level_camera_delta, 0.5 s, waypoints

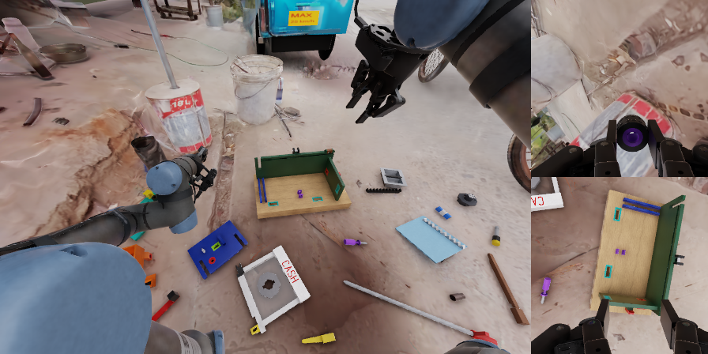R 221 246 430, -22 95 22, -27 -27 92, 47. L -269 503 546, -4 56 83, -60 65 -47, 28. Camera 750, -2 75 66, 100 3 0

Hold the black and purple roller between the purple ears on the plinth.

R353490491504424489501 L630412486537515477472
